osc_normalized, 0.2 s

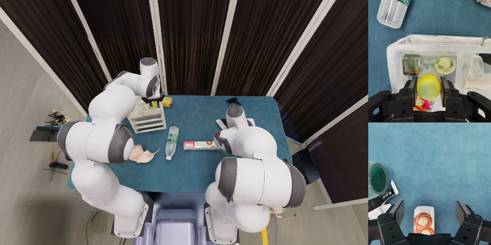R 385 -340 138, 3 -29 -96, -100 -8 -1, 64. L 550 169 225, -2 5 -100, -27 96 5, 27. Camera -100 -48 1187, 48 3 -87, 6 -100 0

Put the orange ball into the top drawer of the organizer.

[0.000, 0.000, 0.000, 0.000, 0.000, 0.000, -0.52, -0.004, 0.003, 0.000, -0.007, 0.007, -0.003, 1.00]
